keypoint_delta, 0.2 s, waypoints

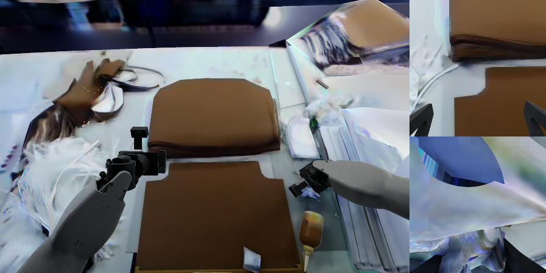R 436 798 286, 35 92 19, -48 0 88, 41. L -186 593 287, 1 81 58, 100 0 -2, 89. Base. Head 0 58. Camera 812, -1 85 53, 100 1 0

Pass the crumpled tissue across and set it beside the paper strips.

R500492500494500510506500488 L500500500500500500500500500 B500500500
